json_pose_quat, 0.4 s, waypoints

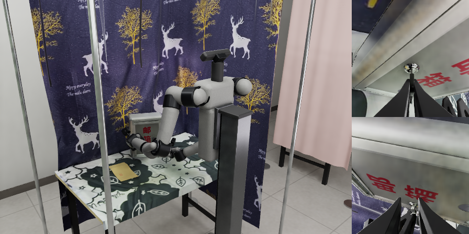R 458 54 141, 97 6 25, 26 -12 -96, 20. L 505 135 143, 66 -67 -34, -33 -67 67, 4. Camera -1025 1100 959, 72 -60 -34, -64 -77 0
{"right": {"position": [0.458, 0.054, 0.141], "rotation": [0.540, -0.474, 0.386, -0.579], "gripper": 0.020}, "left": {"position": [0.505, 0.135, 0.143], "rotation": [0.408, 0.819, -0.002, 0.404], "gripper": 0.004}}

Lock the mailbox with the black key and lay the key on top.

{"right": {"position": [0.460, 0.056, 0.141], "rotation": [0.534, -0.483, 0.405, -0.563], "gripper": 0.036}, "left": {"position": [0.505, 0.136, 0.141], "rotation": [0.514, 0.782, 0.082, 0.344], "gripper": 0.000}}
